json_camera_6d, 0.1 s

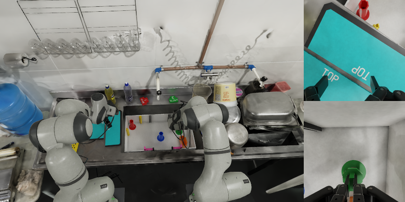R 235 240 1538, 0 57 82, 100 -5 3, 10. L -339 164 1349, -4 55 84, 61 68 -41, 84. Camera 1250, 0 -56 -83
{"right": {"position": [0.235, 0.240, 1.538], "rotation": [-0.054, -0.820, 0.570, 0.999, -0.047, 0.028], "gripper": 0.010}, "left": {"position": [-0.339, 0.164, 1.349], "rotation": [0.791, -0.492, 0.364, 0.610, 0.678, -0.411], "gripper": 0.084}}

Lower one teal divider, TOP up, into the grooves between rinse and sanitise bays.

{"right": {"position": [0.235, 0.241, 1.538], "rotation": [-0.054, -0.821, 0.568, 0.999, -0.046, 0.028], "gripper": 0.000}, "left": {"position": [-0.364, 0.162, 1.347], "rotation": [0.859, -0.409, 0.307, 0.511, 0.724, -0.465], "gripper": 0.084}}
